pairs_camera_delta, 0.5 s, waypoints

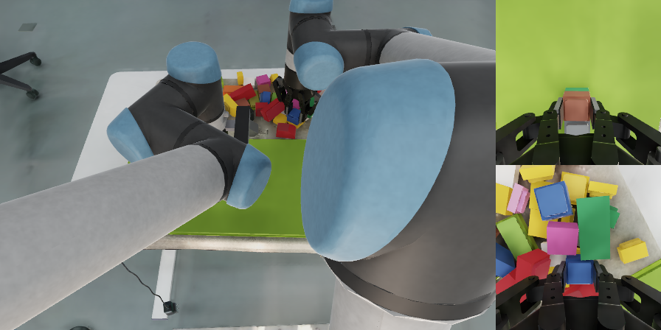R 121 -132 802, 3 57 82, 82 46 -34, 30. L -71 14 697, 3 57 82, -4 82 -57, 30. Camera 625, -3 -57 -82

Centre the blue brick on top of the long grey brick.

R: position x=+0 y=-1 z=+0 rotation rx=+0.1 ry=+0.0 rz=+0.1 grip=-30 | L: position x=-1 y=+2 z=+2 grip=-30
